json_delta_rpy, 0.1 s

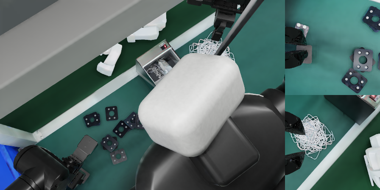R 303 -366 143, 1 0 -100, 67 -75 0, 40. L 186 310 35, 3 1 -100, -94 -34 -3, 9. Camera 73 110 1128, 19 -13 -97, -57 -82 0

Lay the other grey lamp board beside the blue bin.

{"right": {"grip": 0.44}, "left": {"position": {"x": -6.3, "y": 15.6, "z": -1.2}, "rotation": {"roll": 0.2, "pitch": 0.0, "yaw": -1.6}, "grip": 0.00}}
